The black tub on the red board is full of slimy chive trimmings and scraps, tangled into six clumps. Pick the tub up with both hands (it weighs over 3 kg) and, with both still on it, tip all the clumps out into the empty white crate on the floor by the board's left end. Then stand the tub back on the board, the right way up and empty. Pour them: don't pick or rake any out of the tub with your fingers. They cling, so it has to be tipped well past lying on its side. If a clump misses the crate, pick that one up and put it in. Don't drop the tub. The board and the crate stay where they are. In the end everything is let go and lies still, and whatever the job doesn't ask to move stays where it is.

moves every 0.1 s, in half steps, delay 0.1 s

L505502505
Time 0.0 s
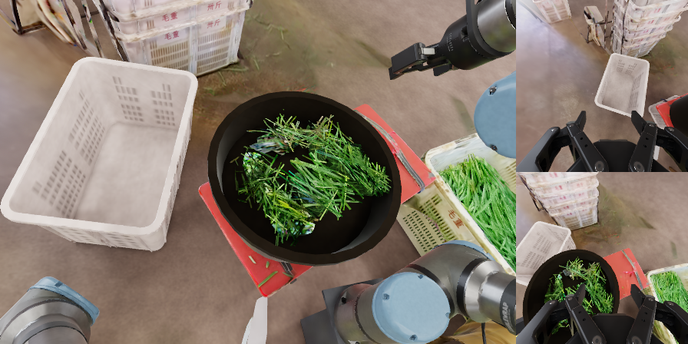C559 R584599365491589544598499521087 L378594320488587548597500524088

L517512518500506498500
L536524537499512494500
L559540558499520490500
L585552572498524488500
L613564581496528488500
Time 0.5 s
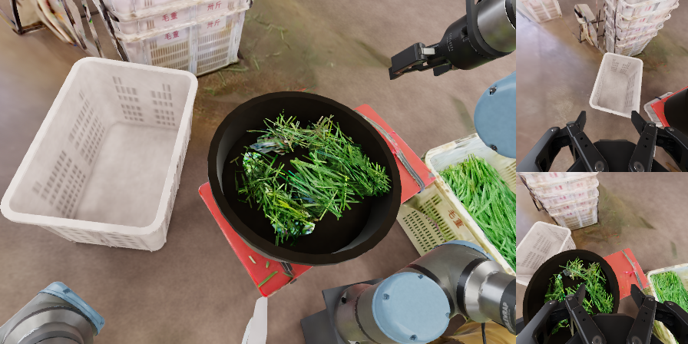C559 R584599365491589544598499521087 L387600329497588548599496513088

L639574583494532487500
L667584577494536487500
L691592563492538485500
L710598542490538487500
L723602520488538488500
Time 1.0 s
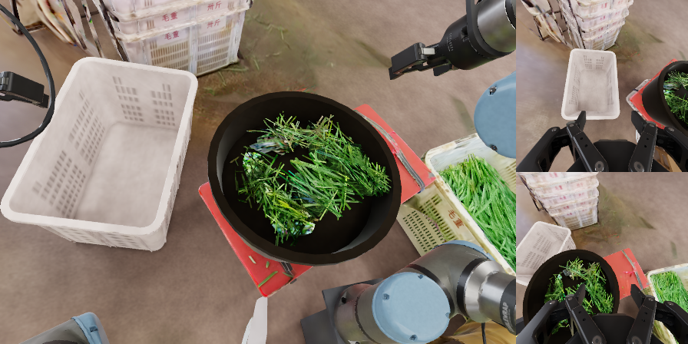C559 R584599365491589544598499521087 L426619345519589541598485486088

L727604493486538490500
L724600469487536492500
L713596447487534494500
L690588432489530496500
L663578424489526496500
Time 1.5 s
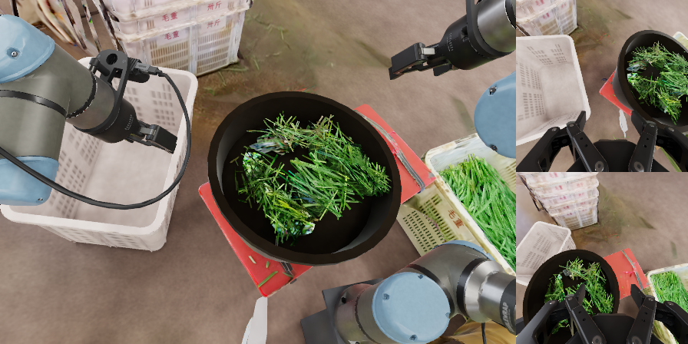C559 R584599365491589544598499521087 L476641338534591524589476461088

L631564426490522497500
L596550440492516499500
L557530461496510501500
L524514482
L505504495
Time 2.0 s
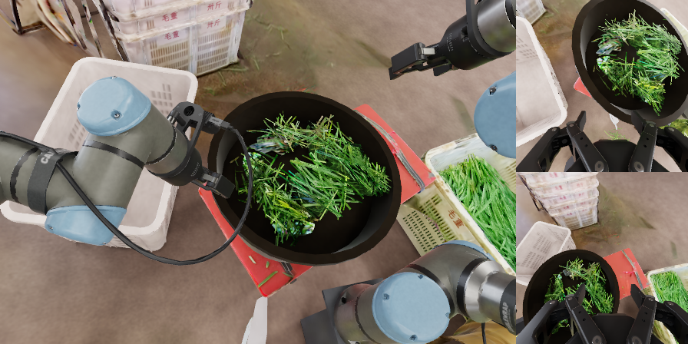C559 R584599365491589544598499521087 L496651326538591516584473452088

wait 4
R502504500
R508518497496496499500
R519536491492490497500
R528556484487484494500
R535572477483482494500
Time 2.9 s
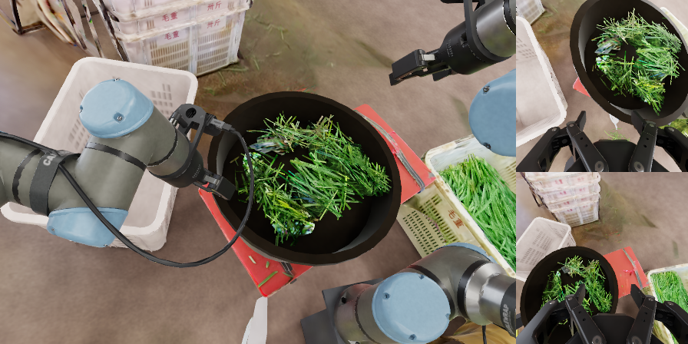C559 R586603364491591541597499525087 L496651326538591516584474453088

R538584472481478497500
R543592465478476501500
R545596459478474503500
R546596453479474507500
R543596447481472511500
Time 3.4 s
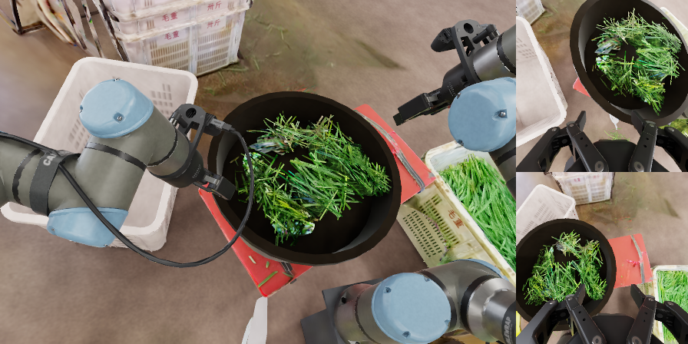C559 R596625356485596522590504544087 L496651326538591516584474453088

R538590444486474514500
R530582445488476518500
R524574446493478519500
R521564450495480519500
R516554455499484518500
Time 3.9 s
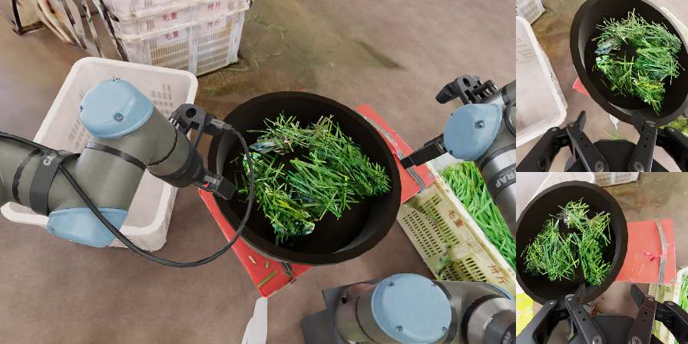C559 R603644343469595509578520559087 L496651326538591516584474453088

R511540464498488516500
R506530473500492512500
R504518483501494508500
R501508492
hold
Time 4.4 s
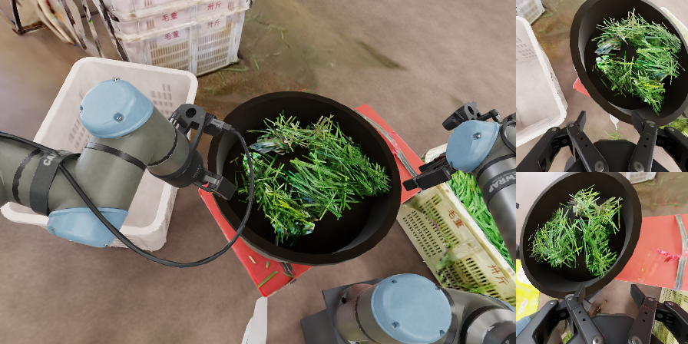C559 R605650337460591507572527564087 L496651326538591516584474453088

hold
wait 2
R496512501 L502506502
R492524499498502500500 L505512505
R490532499 L507518507498500502500
R490530499 L509516507
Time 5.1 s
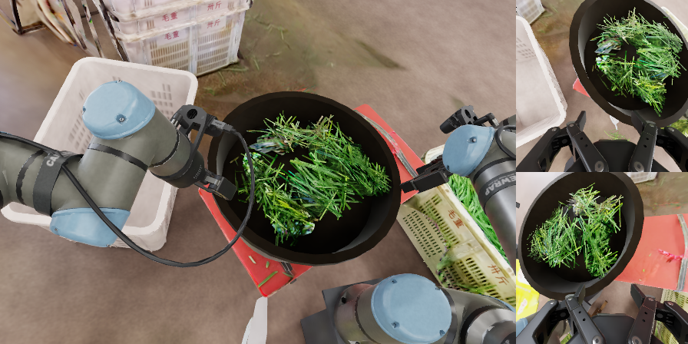C559 R604652337460591507572527563087 L496652326537591515584474453088

R494522501 L507510503
R492520501 L507512505
R492520501 L507516505
R488522502 L509522505
R490520501 L508520503
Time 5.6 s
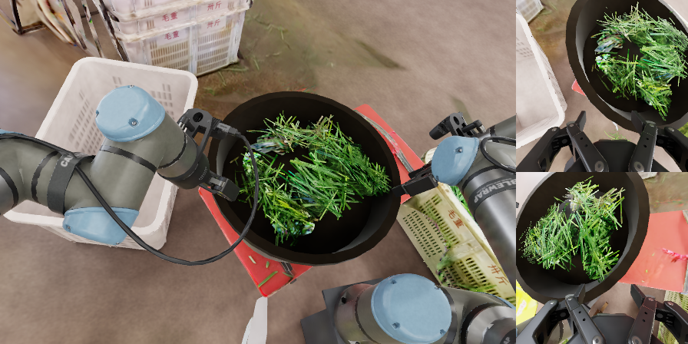C559 R602658337460591506573528563087 L498657328537592515584474453088

R490518501 L507518503
R492516501 L506516501
R492516503 L506514501
R494514503 L506514501
R494512501 L505512503
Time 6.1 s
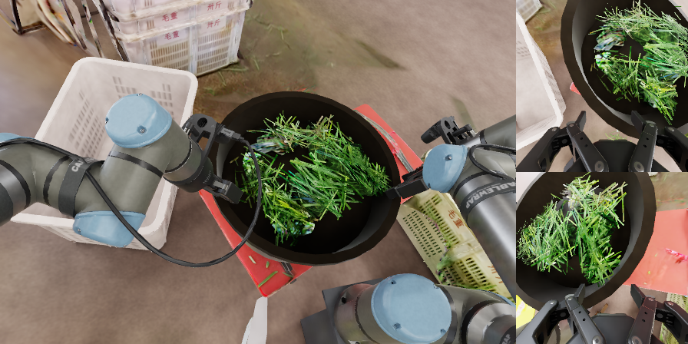C559 R600662338460591506573528563087 L500660328537592515584474453088

R496510501 L504512501
R496510501 L504510501
R496510501 L504508501
R496508501 L502506502
R496508501 L502506502
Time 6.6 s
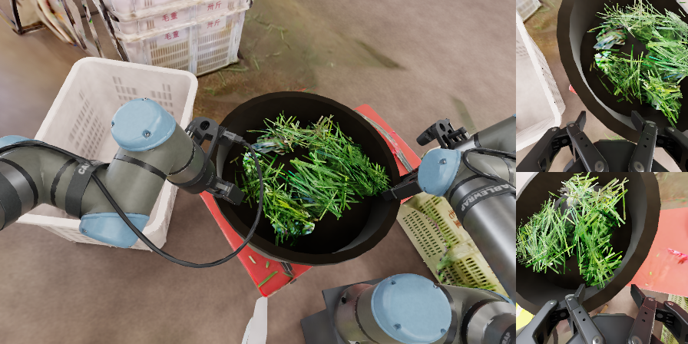C559 R600664338460591506573528563087 L501662328537592515584474453088

R496506501 L502506502
R496506501 L502506502
R496506501 L502506500
R498506500 L502506500
R498506500 L502506500
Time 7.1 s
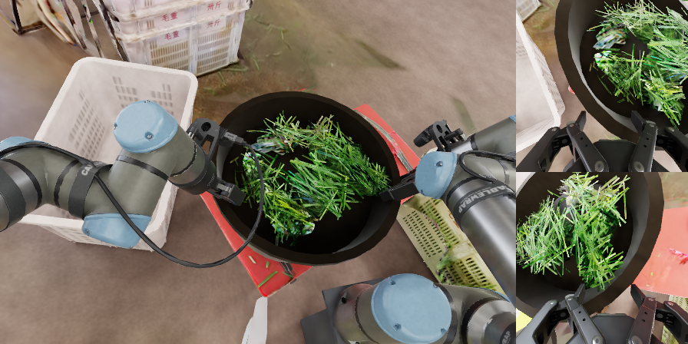C559 R599665338460591506573528563087 L501664329537592515584474453088

R498506500 L502504502
R498506500 L502504502
R496506501 L502504502
R496504501 L502504502
R496506501 L502504502
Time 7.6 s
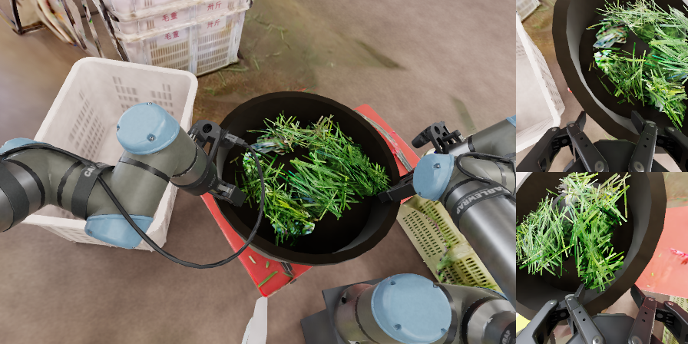C559 R598666338460591506573528563087 L502665329537592515584474453088

R498506500 L502506502
R498504502 L502504500
L500502500
hold
hold
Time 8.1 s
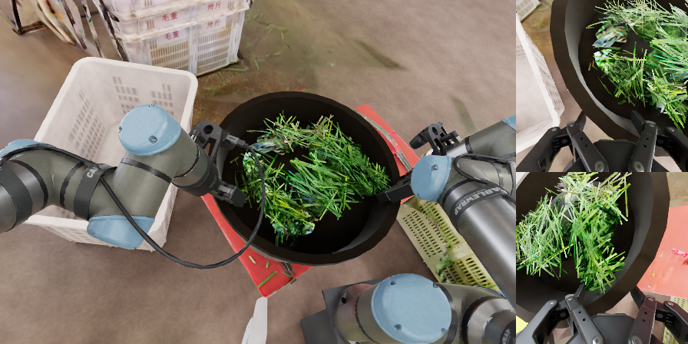C559 R598667338460591506572528563087 L502666329537592515584474453088

hold
R500500500500500500460 L500500500500500500460
R500500500500500500460 L500500500500500500460
R500500500500500500460 L500500500500500500460
R500500500500500500460 L500500500500500500460
R500500500500500500460 L502500500500502500460
